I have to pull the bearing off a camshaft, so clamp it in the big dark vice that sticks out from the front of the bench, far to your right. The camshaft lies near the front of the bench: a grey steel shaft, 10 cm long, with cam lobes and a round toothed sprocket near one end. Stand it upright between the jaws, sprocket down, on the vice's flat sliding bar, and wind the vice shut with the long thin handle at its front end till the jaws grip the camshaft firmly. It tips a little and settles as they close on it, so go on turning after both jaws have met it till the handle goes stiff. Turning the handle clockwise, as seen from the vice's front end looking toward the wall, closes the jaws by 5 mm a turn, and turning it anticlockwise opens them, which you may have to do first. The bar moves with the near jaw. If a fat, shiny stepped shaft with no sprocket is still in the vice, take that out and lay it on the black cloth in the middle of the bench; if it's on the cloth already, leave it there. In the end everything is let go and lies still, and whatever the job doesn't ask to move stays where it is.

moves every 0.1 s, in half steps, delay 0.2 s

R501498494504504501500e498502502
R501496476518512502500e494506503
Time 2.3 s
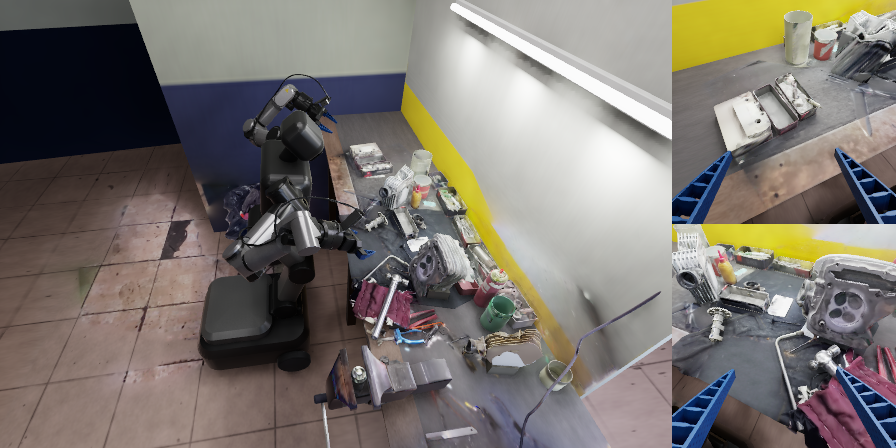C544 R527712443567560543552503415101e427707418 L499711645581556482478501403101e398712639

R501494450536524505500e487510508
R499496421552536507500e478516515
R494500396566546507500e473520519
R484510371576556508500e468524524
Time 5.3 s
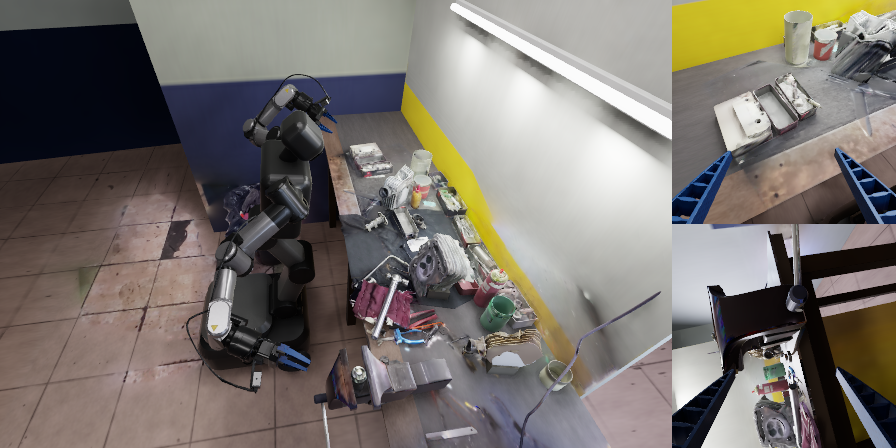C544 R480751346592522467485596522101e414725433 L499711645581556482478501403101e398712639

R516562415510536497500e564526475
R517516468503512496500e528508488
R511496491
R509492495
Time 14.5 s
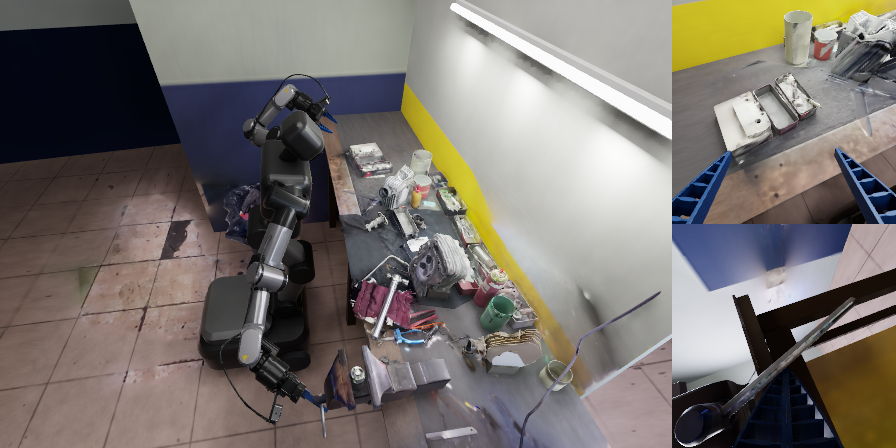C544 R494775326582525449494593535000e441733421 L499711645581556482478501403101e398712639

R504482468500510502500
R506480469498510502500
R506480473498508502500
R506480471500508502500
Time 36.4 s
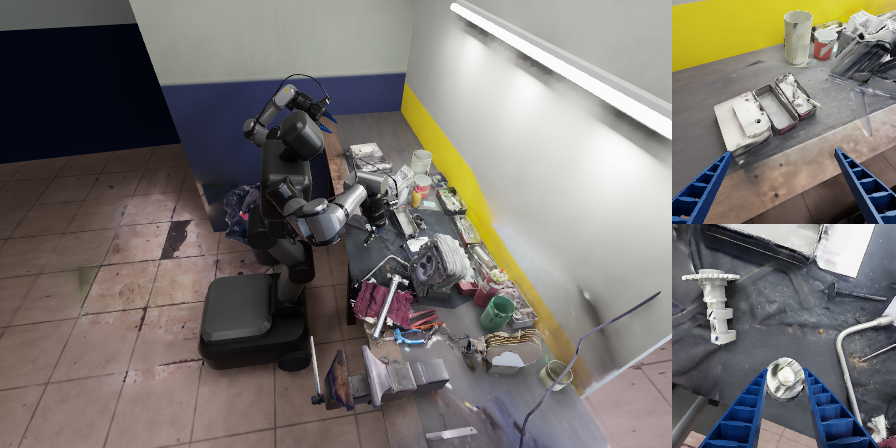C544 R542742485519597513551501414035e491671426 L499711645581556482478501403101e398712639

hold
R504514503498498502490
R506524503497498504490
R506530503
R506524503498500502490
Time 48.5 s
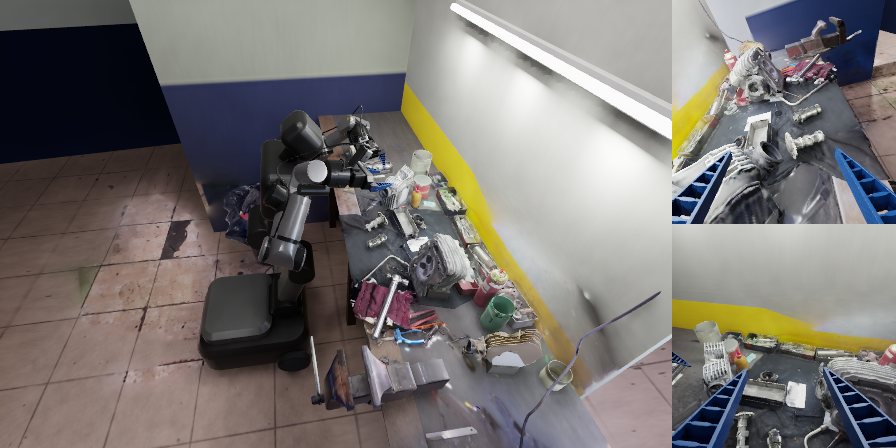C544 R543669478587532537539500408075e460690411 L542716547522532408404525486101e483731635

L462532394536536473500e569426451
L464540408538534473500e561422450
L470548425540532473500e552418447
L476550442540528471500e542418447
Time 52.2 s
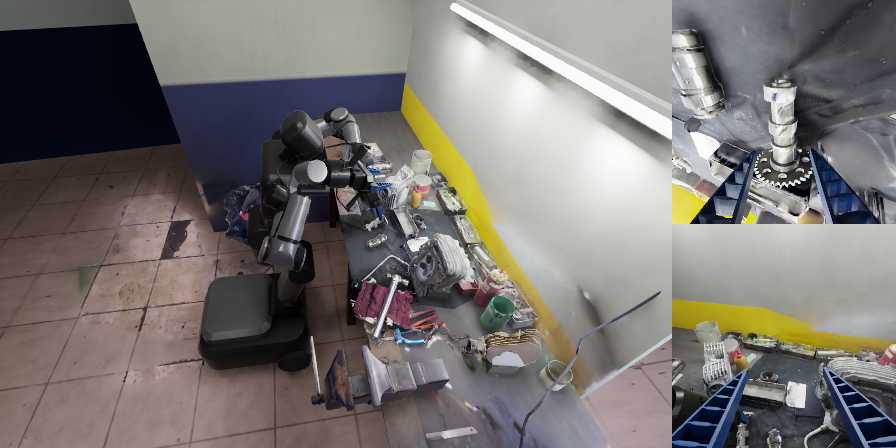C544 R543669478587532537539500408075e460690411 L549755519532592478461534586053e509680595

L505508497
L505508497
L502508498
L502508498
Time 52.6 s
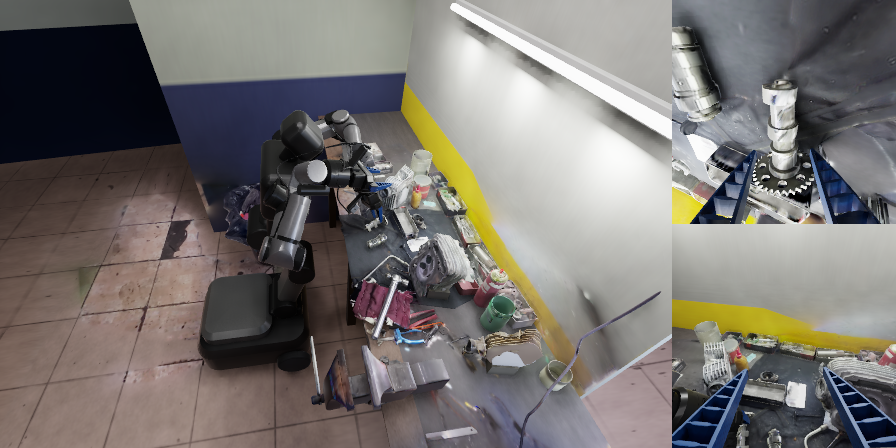C544 R543669478587532537539500408075e460690411 L550757518532592478461534585053e510682594

L502508498
L504508499500500500495
L504508499498500500495
L504510499
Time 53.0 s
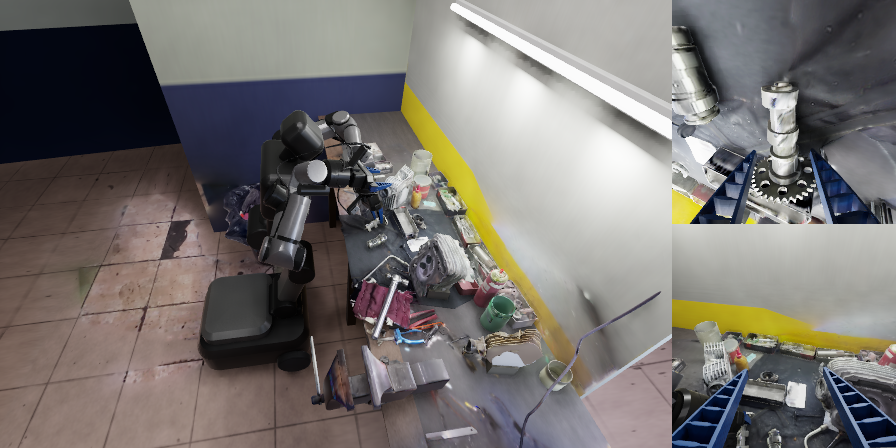C544 R543669478587532537539500408075e460690411 L550758518532592478461534586051e510683594

L502510500
L502510498
L502506498
L500502500500500500460
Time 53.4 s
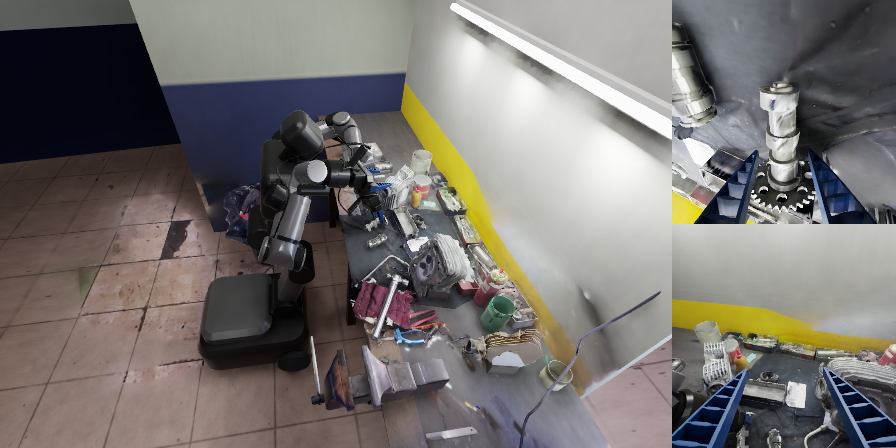C544 R543669478587532537539500408075e460690411 L551760518532592477461535585049e510684594

L500500500500500500460
L500502500500500500465
L500500500500500500469
L500500500500500500468
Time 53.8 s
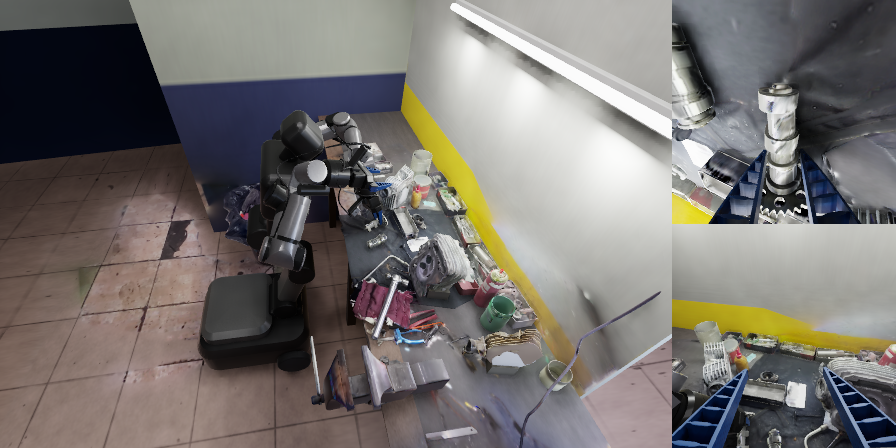C544 R543669478587532537539500408075e460690411 L551760518532592477461535585032e511684594

L500500500500500500468
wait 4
L499486480488494502490e499502506
L497444433454482512490e499510524
L501376387416470521490e497516548
L516308385393460526490e493520564
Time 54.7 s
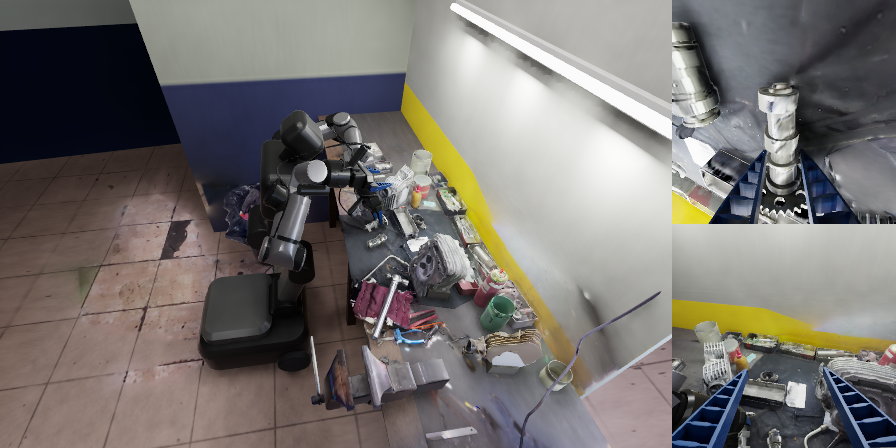C544 R543669478587532537539500408075e460690411 L550757512530589467454544577032e510685597

L526270413389460529490e488522569
L528280455406470525490e488520559
L522348487439482516490e491512539
L508434499475494505490e496504516
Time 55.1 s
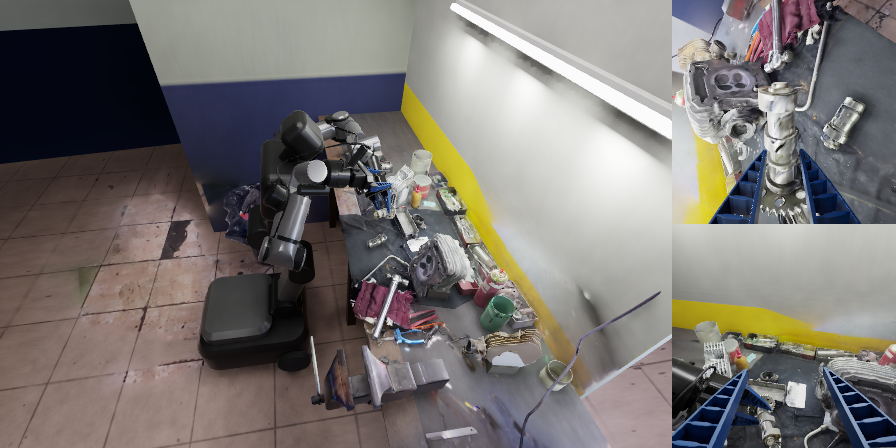C544 R543669478587532537539500408075e460690411 L553721494530558424430568524032e509689606

L500484500
L498490498
L500488498
L500488498
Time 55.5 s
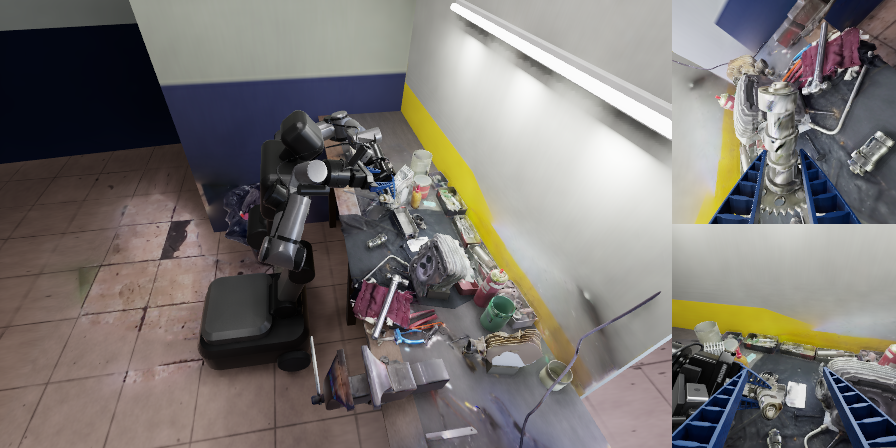C544 R543669478587532537539500408075e460690411 L555709494532545417426567508032e508690610

L500488498
L500490498
L500494500
hold
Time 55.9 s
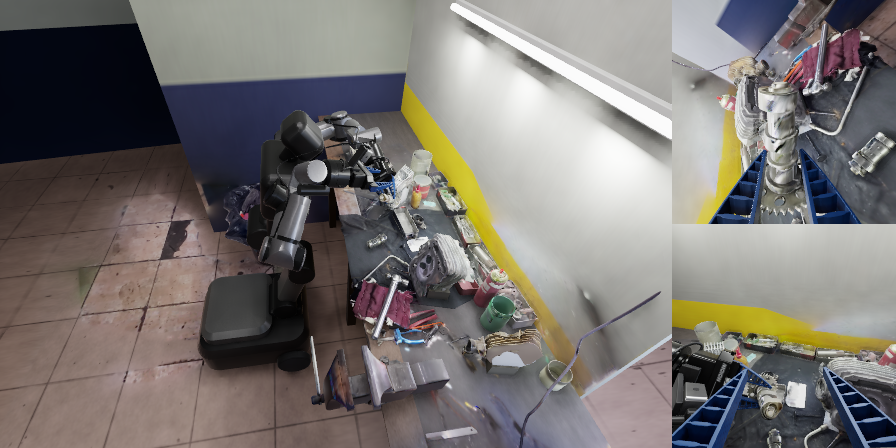C544 R543669478587532537539500408075e460690411 L555708493532544416426567507032e508690610

hold
hold
L486482468479500523490e508528487
L467430419429500577490e520590460
L482382413391498618490e518638440
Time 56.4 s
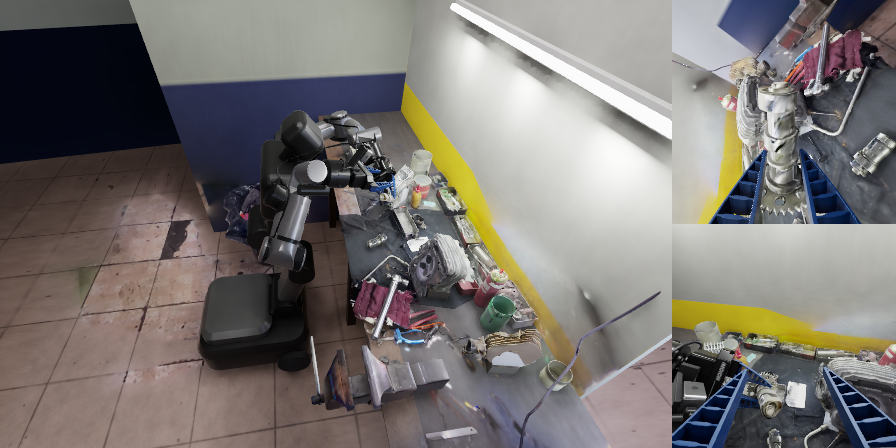C544 R543669478587532537539500408075e460690411 L555707492531543415425565505032e508693609

L516396458409496603490e505620450
L523458495459496547490e497558477
L504494501492500511490
L496502497
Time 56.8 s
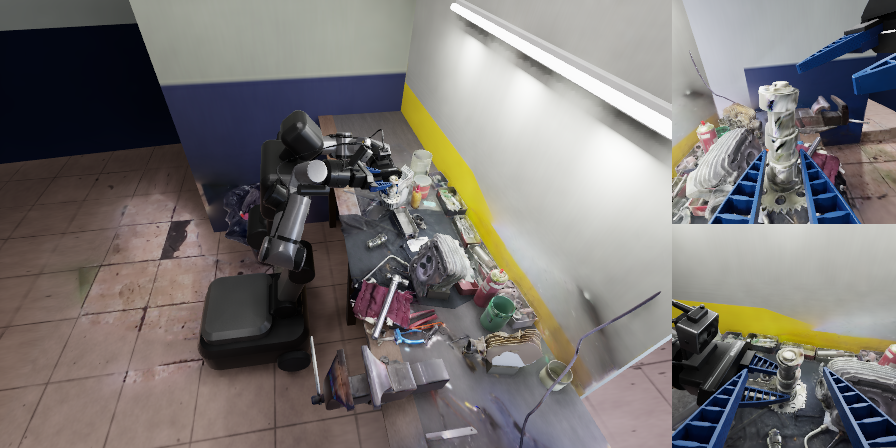C544 R543669478587532537539500408075e460690411 L553688480518500402402500482032e511711601

L496500497
hold
hold
hold
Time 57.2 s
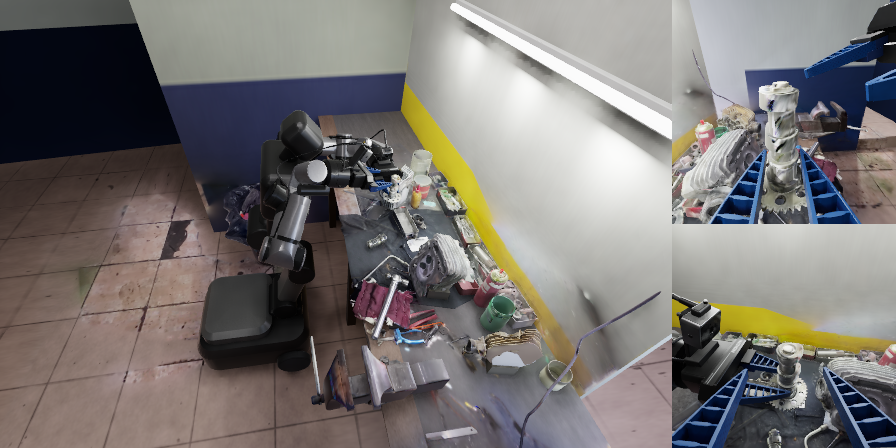C544 R543669478587532537539500408075e460690411 L553688480518501402402499482032e511713600

hold
R512504502500500500490
R520506503502502502490
R524512503501502504494
R521510507
R519510507
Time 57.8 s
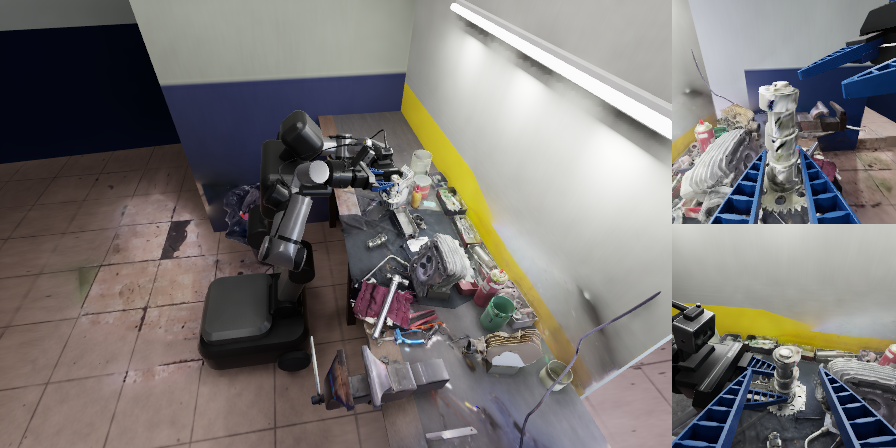C544 R546670478588531536538502407066e460690411 L553688480517501402402499483032e511713600

R519508507
R517508506500500502500
R511506506
R509506507500498502487e516498502
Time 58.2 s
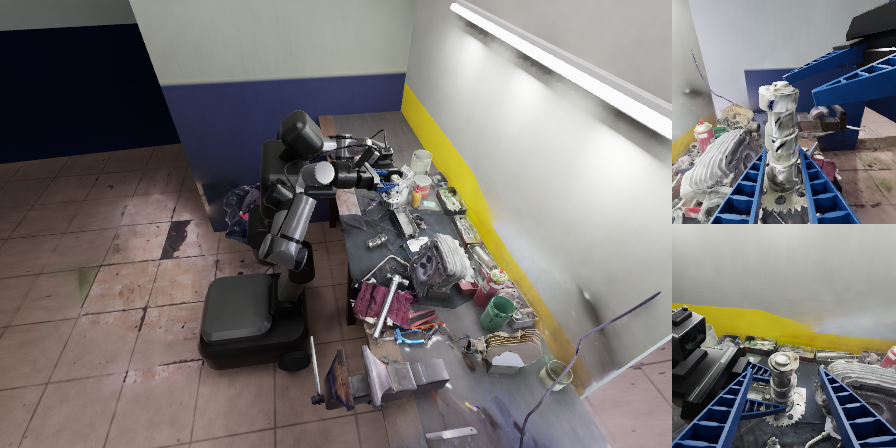C544 R549671479588531536538502407066e461689411 L553688480517501402402499483032e511713600

R511506510500498502487e516496502
R511504510498500502492
R511502510
R511506508
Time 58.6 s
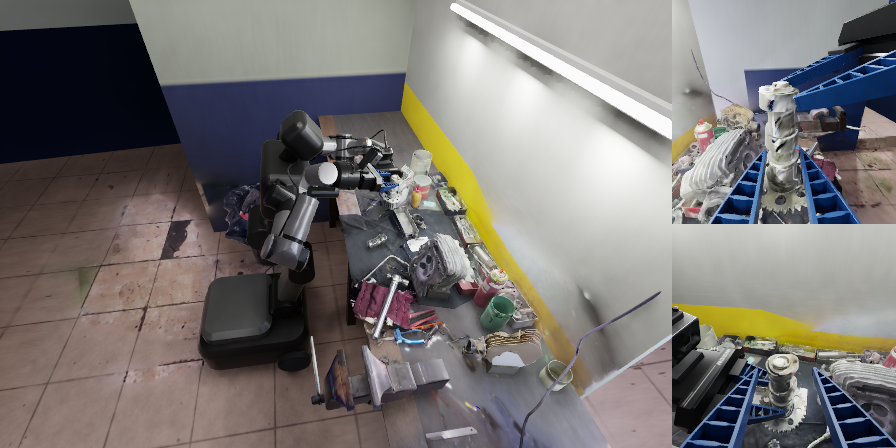C544 R551672479587532537538503407054e463689411 L553688480517501402402499483032e511713600

R509506507
R509506507
R509506507
R509506507
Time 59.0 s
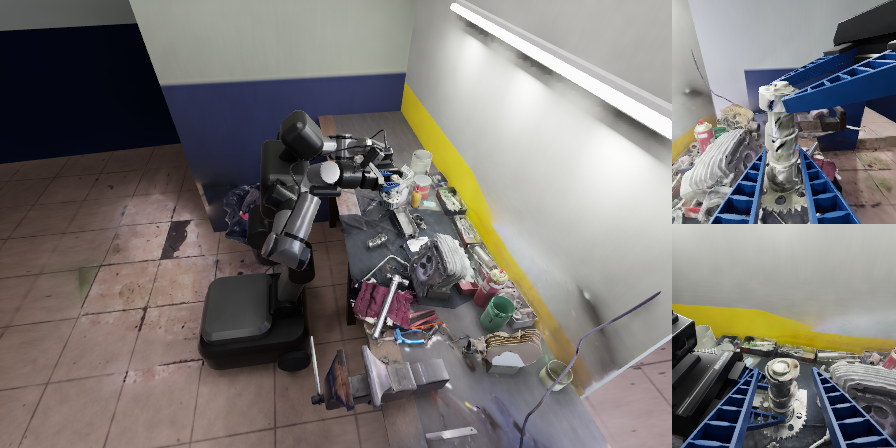C544 R553672480588532536537503407053e463688411 L553688480517501402402499483032e511713600

R509506507
R509504507
R509506507
R509506509
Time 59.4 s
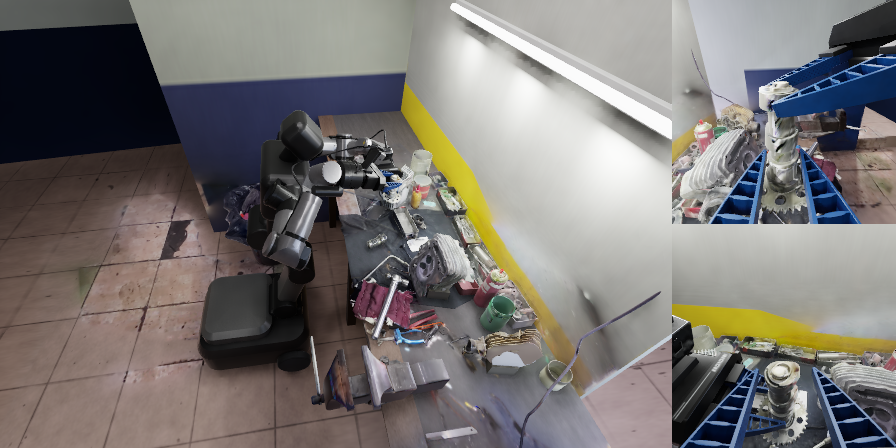C544 R554673480588532536537503407053e464687412 L553688480517501402402499483032e511713600

R509506509
R507506509
R505504507500498500460
R503504505500498500460
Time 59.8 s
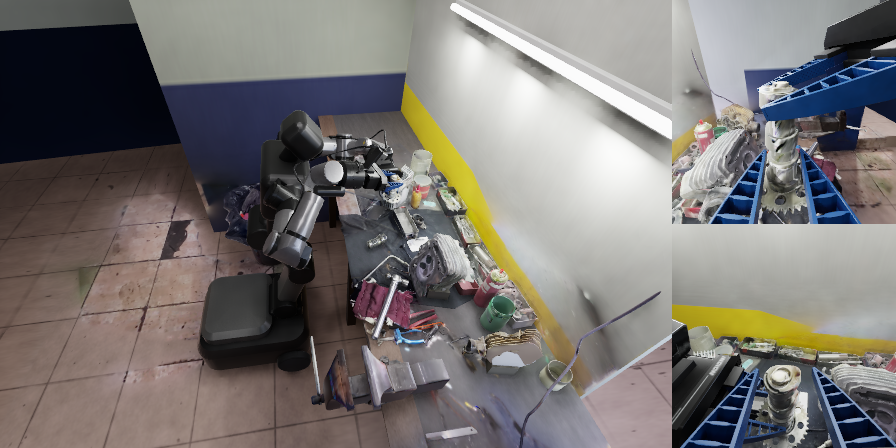C544 R556673481588532536537503407053e464687412 L553688480517501402402499483032e511713600

R502504502498500502462
R502504500498500502466
R502504500498500502466
R502504500498500502466
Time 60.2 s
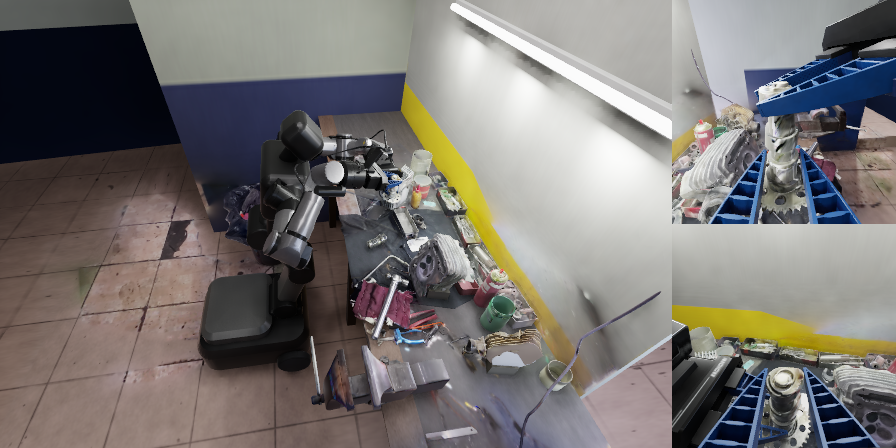C544 R556673482587532537538503408035e465686412 L553688480517501402402499483032e511713600

hold
hold
hold
hold
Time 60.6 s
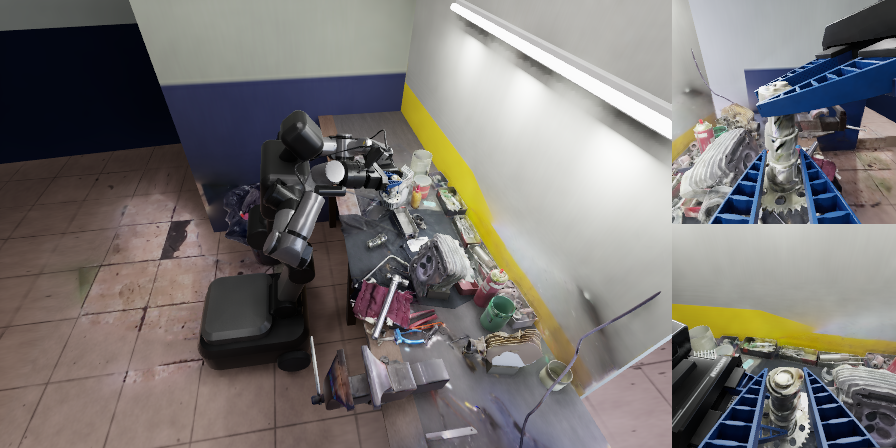C544 R556673482587532537538503407035e465686412 L553688480517501402402499483032e511713600

L500498500498500500540
L500498500498500500540
R500496502 L500504500500500500540
R497490506 L502512500502500500540
R497490504 L502510500502500500529
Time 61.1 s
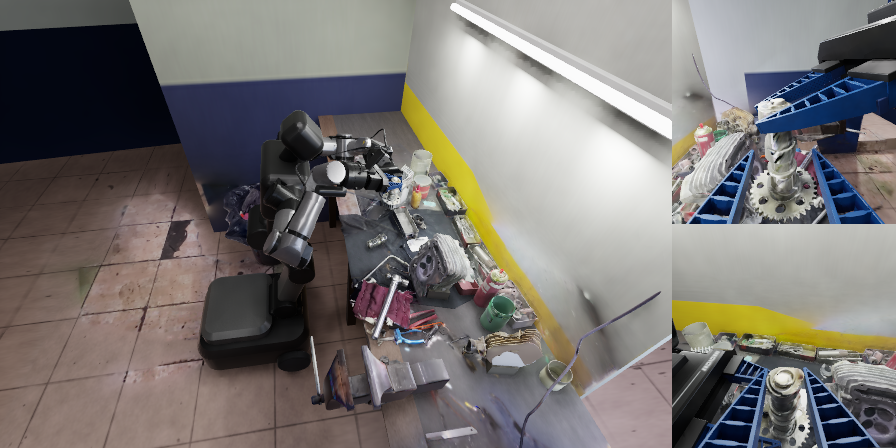C544 R556675481587534536537503407035e465686412 L553686480517499402402499483064e511713600

R498492502 L502506500502498500516
R500494502 L502504500502498500505
hold
hold
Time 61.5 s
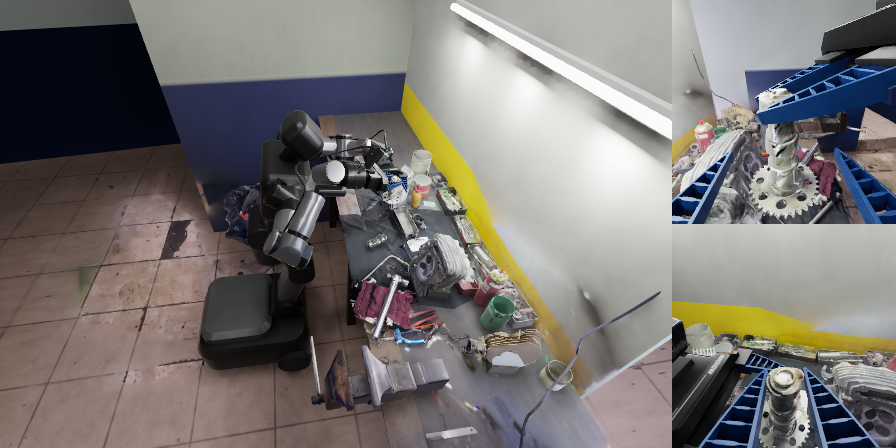C544 R556674482587533536538503407035e465686412 L553688480518500402402499482100e511713600

hold
hold
hold
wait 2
R501500490502502498490e494506497
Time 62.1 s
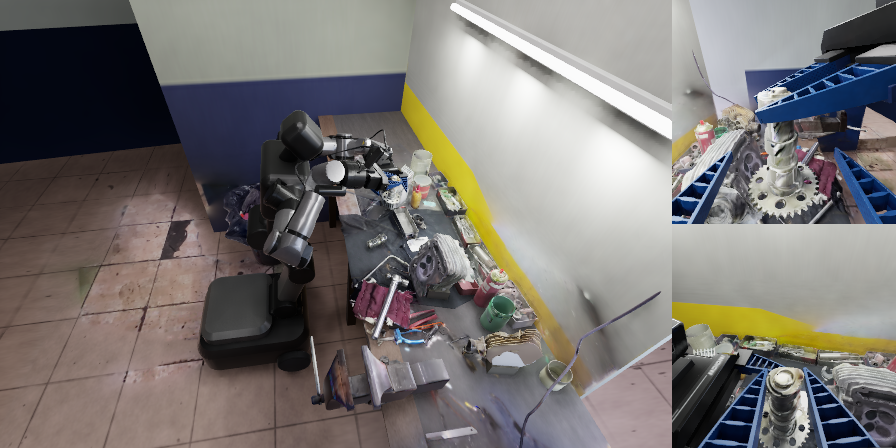C544 R556674482587533536538503407035e464687412 L553687480518501402402499482100e511712600

R507500467503506496490e484518496
R512504427505514495490e469536492
R517510389509522495490e453552491
R513518359509530493490e438566493
R505530333509536493490e427576500
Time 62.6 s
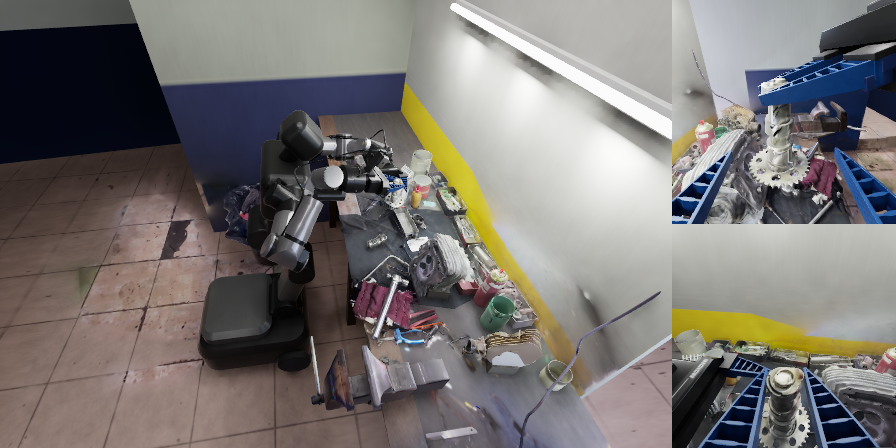C544 R558673470591528530531503405035e459692411 L553687480518501402402499482100e511712600

R491544313509540493490e416582509
R473560298507544495490e408586522
R450576293506546499490e405584533
R429592298506548503490e405580545
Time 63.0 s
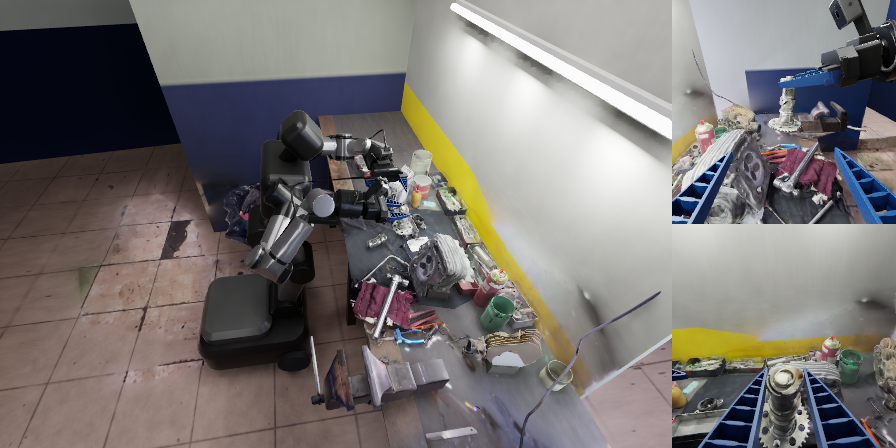C544 R558678439597521509508505400035e446705412 L553687480518501402402499482100e511712600

R409602308503548505490e407574558
R393610328503546508490e412566567
R379612350503544510490e419558572
R378606378500540512490e429548573
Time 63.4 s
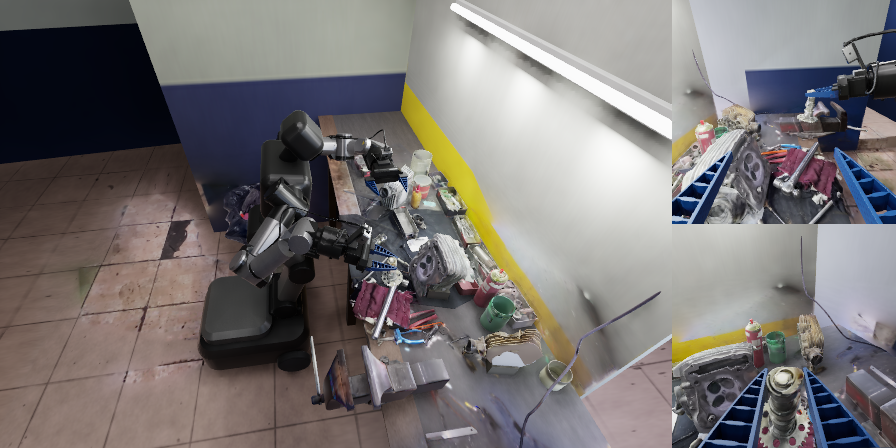C544 R543695399595522477475505403035e428721421 L553687480518501402402499482100e511712600

R382598403500536512490e442538571
R397584429502530512490e453528562
R419566455503522510490e467520548
R451540477501512506490e479512531
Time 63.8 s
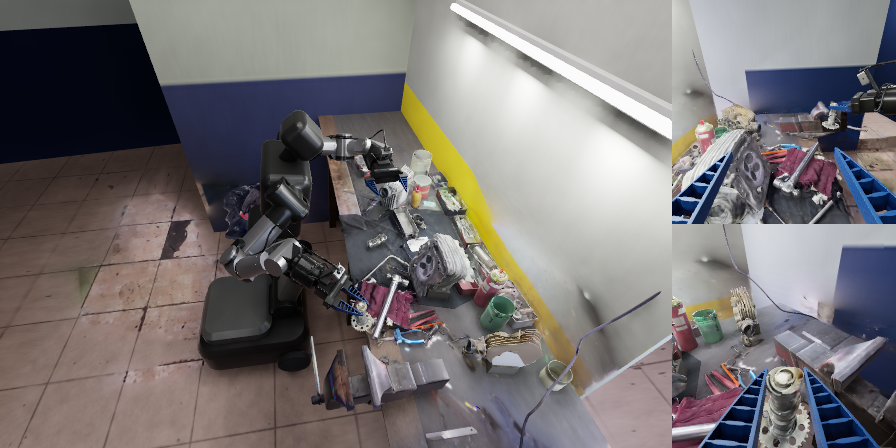C544 R520714374583528452449502414035e416730434 L553687480518501402402499482100e511712600

R479520493e490506517
R494508501
R495508503
R495508503
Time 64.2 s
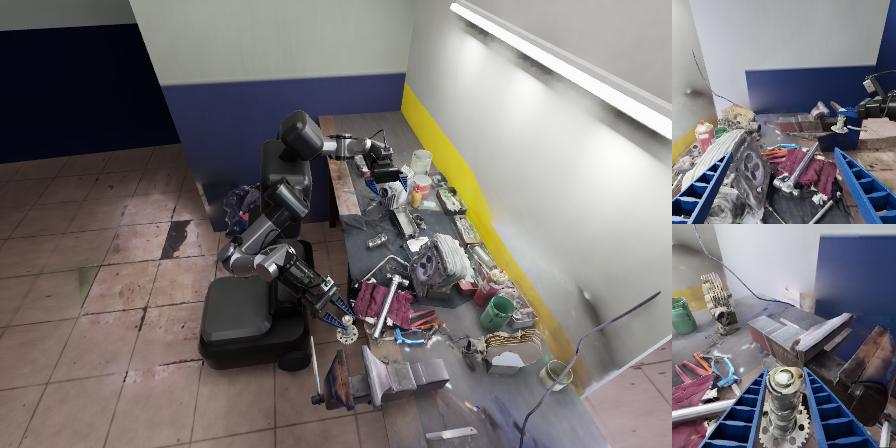C544 R512720369578531445443500418035e412732439 L553687480518501402402499482100e511712600

R497508504
R497506504
R497504504
hold
hold
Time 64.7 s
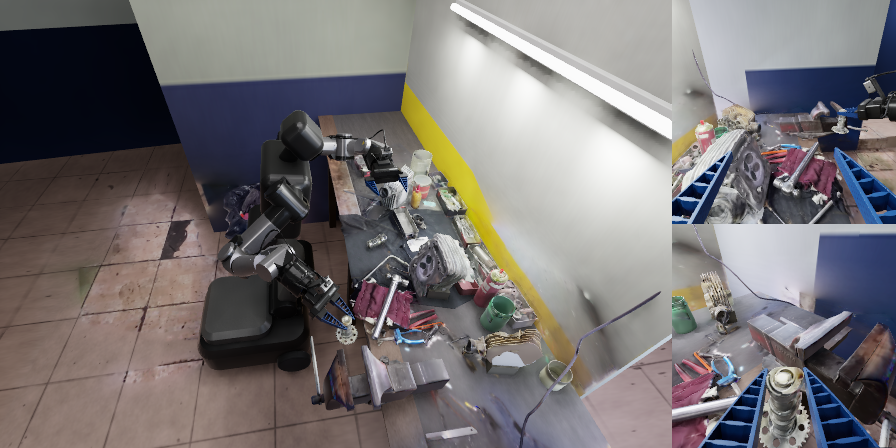C544 R511720369578531445442500418035e412732440 L553687480518501402402499482100e511712600

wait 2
R504500488
R505500476498498500490
R510498469
R514496472
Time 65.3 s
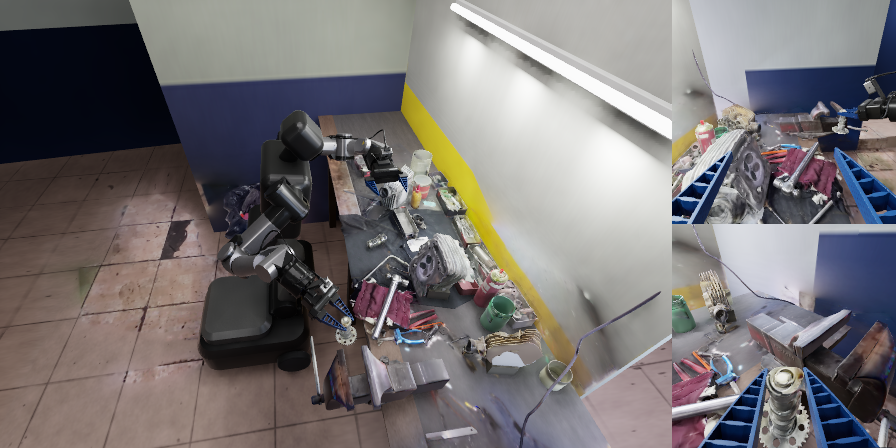C544 R511721368578532445442500418035e412732440 L553687480518501402402499482100e511712600

R514494474496498499490
R514494474
R514494474
R513494478496498499490
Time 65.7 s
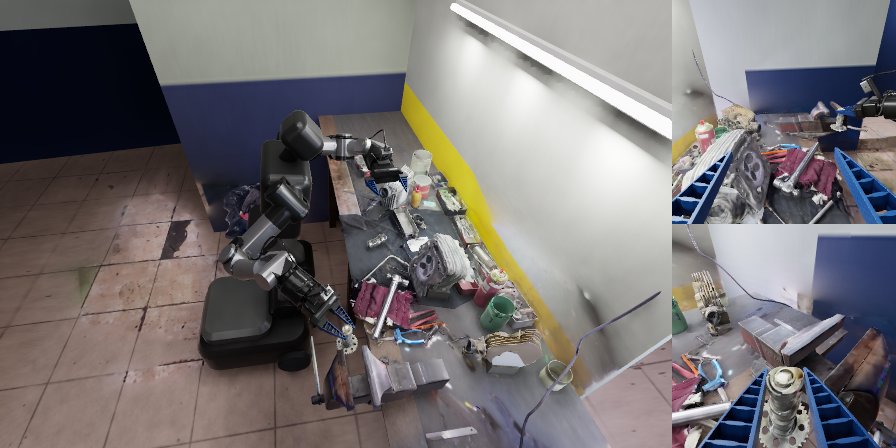C544 R512721361578531445443498418035e414731437 L553687480518501402402499482100e511712600

R513494476
R514496474
R514494472
R514494474
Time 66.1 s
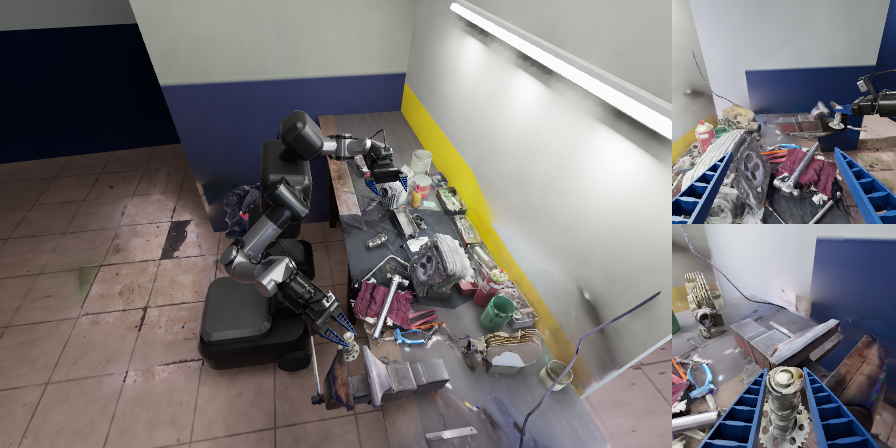C544 R513722357578530445443497418035e416731434 L553687480518501402402499482100e511712600

R514492474
R514492474
R514492472
R514494472
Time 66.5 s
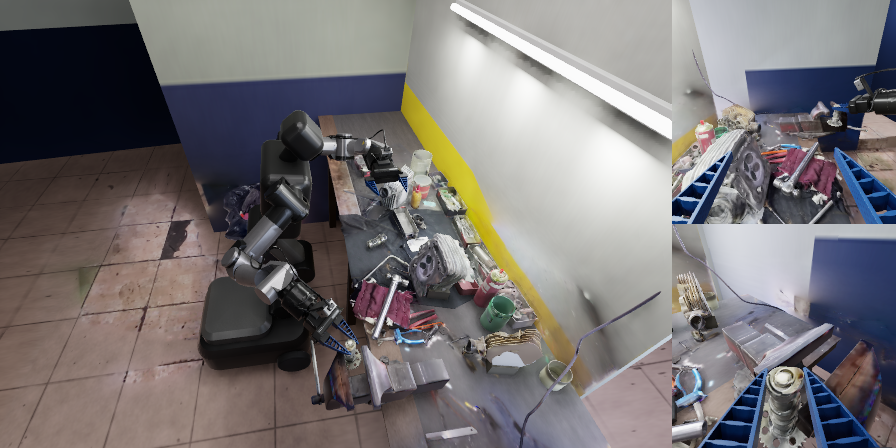C544 R514722351578530445443497418035e418729431 L553687480518501402402499482100e511712600

R512492484
R512492484
R513494478
R513494476
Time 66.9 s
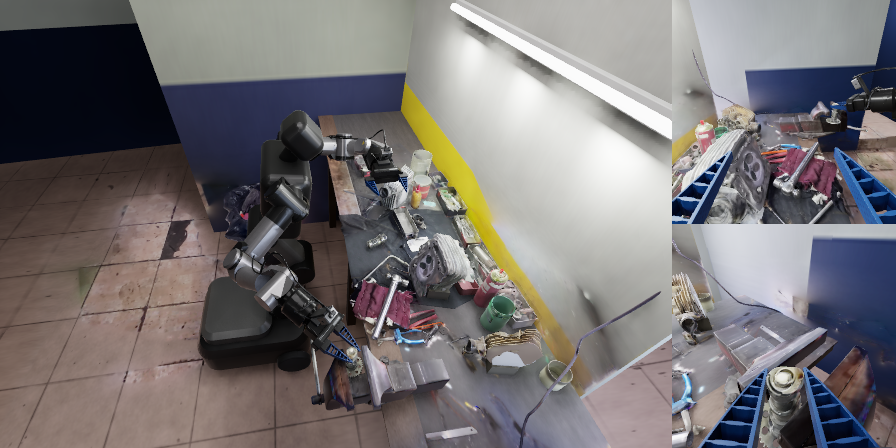C544 R515722345578530445443497418035e421728428 L553687480518501402402499482100e511712600

R513494480
R513492482
R512492484
R514492486
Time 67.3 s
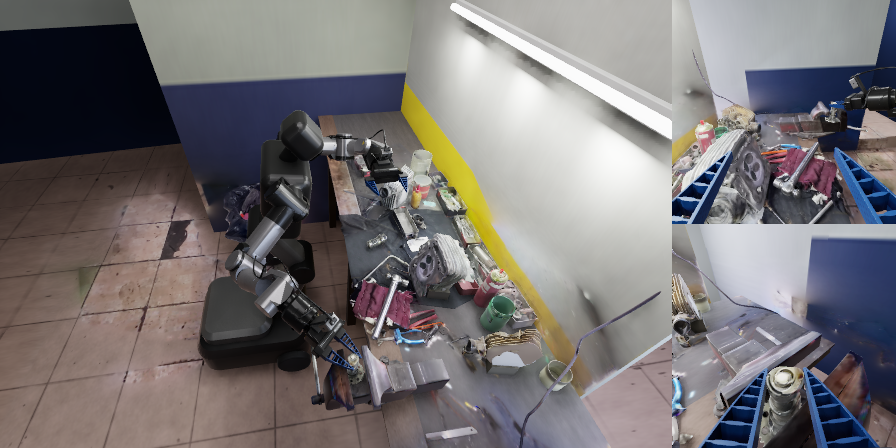C544 R515722340578530445443497418035e423727426 L553687480518501402402499482100e511712600

R514492488
R512492487
R512492489
R511492491
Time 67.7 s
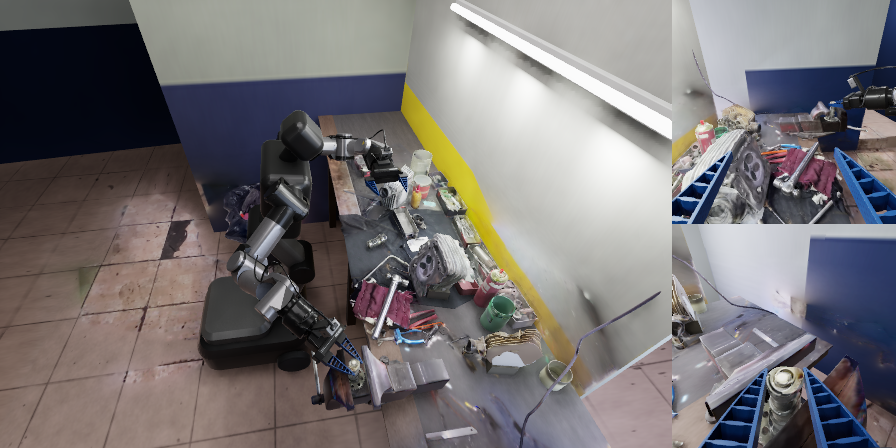C544 R516722337578530445443497418035e425726425 L553687480518501402402499482100e511712600

R513492492
R511490491
R511490493
R510490497
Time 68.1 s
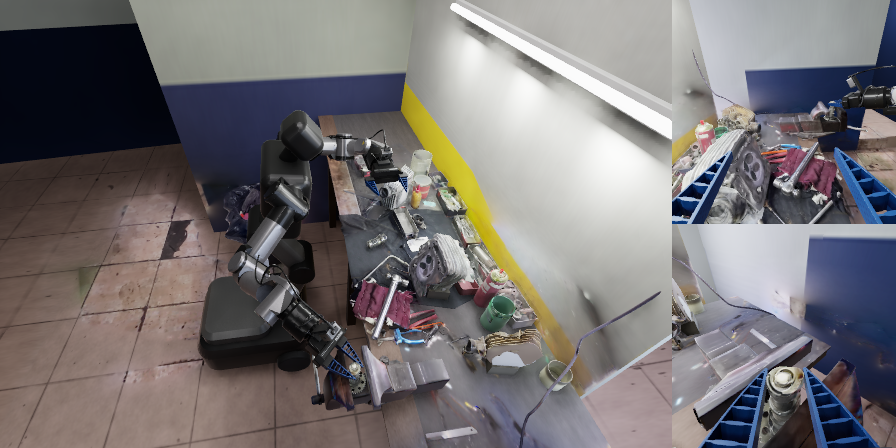C544 R516723335578530445443497418035e427726424 L553687480518501402402499482100e511712600

R510492497
R510494497
R510496497
R512496498
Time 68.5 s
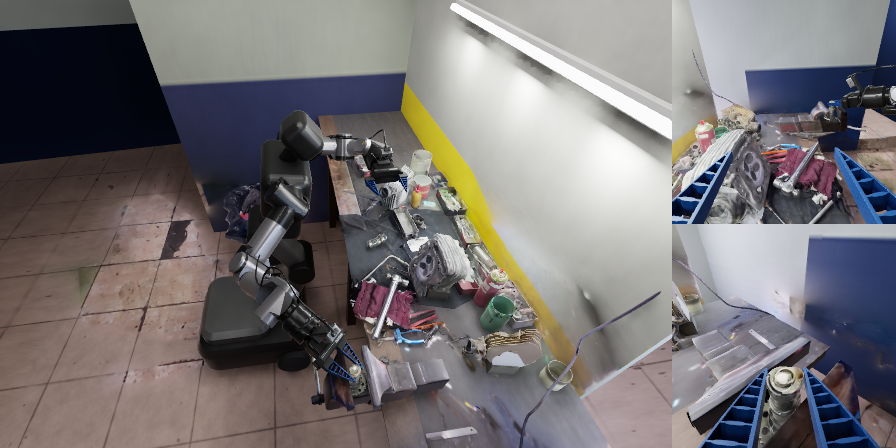C544 R516723334578530445443497418035e427725423 L553687480518501402402499482100e511712600

R512496498
R510500499
R510502501
R508504501
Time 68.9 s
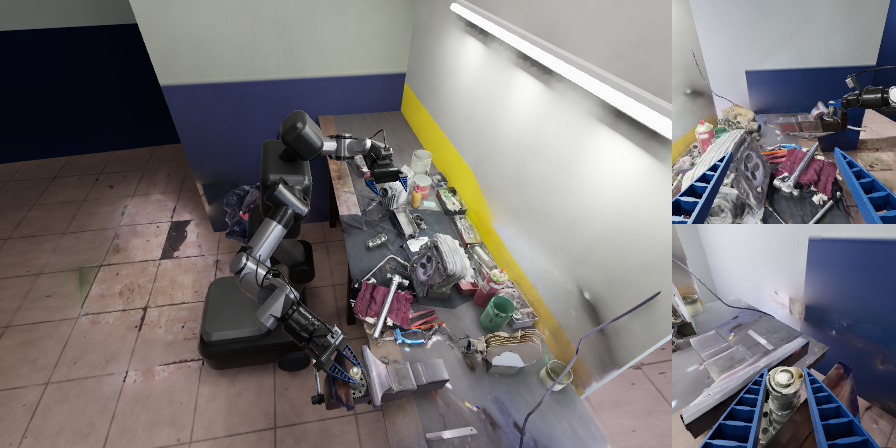C544 R516723333578529445443497418035e428726423 L553687480518501402402499482100e511712600

R506506503
R506506503
R506506503
R504506503
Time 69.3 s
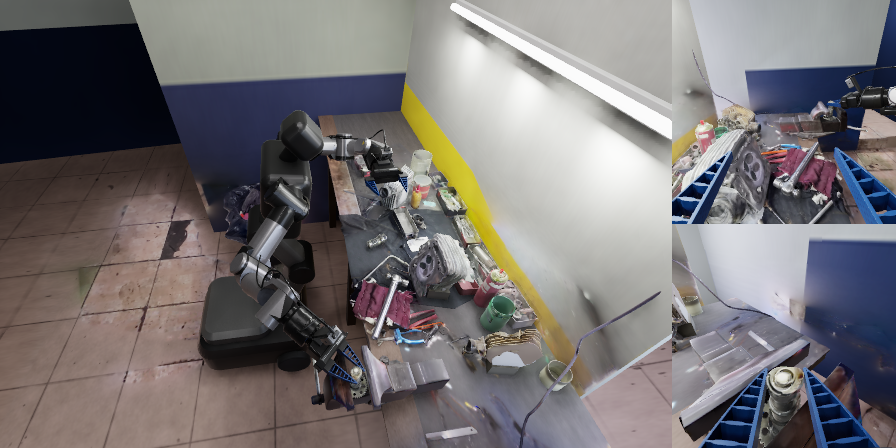C544 R517723333578529445443497418035e428726423 L553687480518501402402499482100e511712600

R504506503
R504506503
R504506503
R502504502
R502504502
R502504502
R502504502
R502504500
R502504500
R502504502
R502504502
R502502502502498502526
R502500502502498502526
R491490505500500500521
R486476512498500498505
R480474515
R469482508
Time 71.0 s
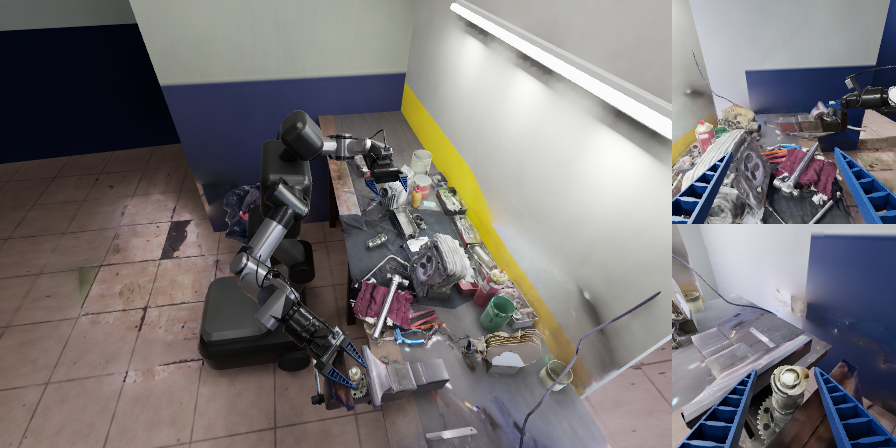C544 R517723335579530446445497417059e427725423 L553687480518501402402499482100e511712600

R473482506
R475482507
R477484507
R477484505
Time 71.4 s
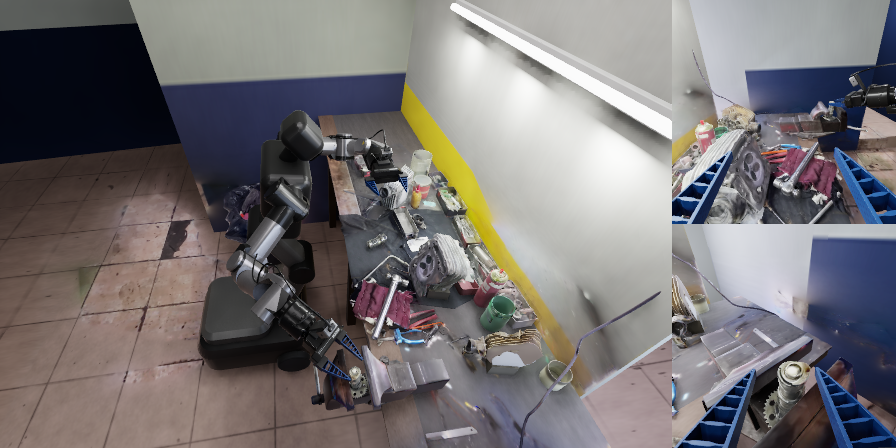C544 R514721337579530446444498417059e425725425 L553687480518501402402499482100e511712600

R477486505
R482486501
R482488501498502498460
R484488502498502498460
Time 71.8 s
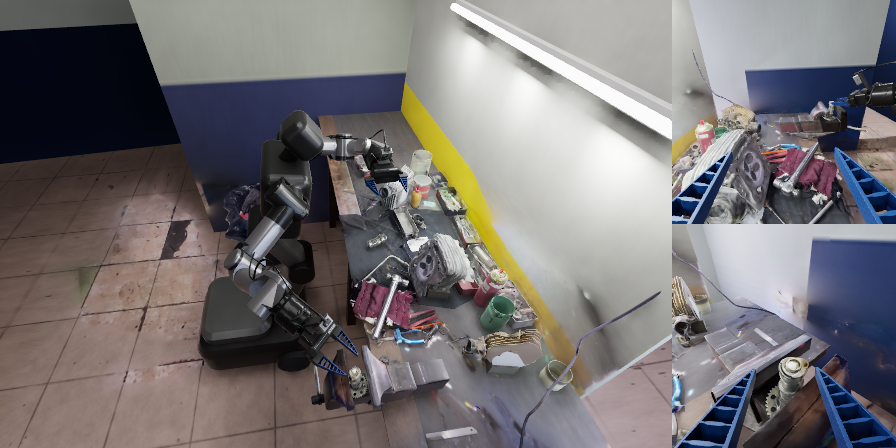C544 R511719339579530446444498417059e422725426 L553687480518501402402499482100e511712600

R482488501498502500460
R484488502498502500474
R484488500500502498489
R484490500
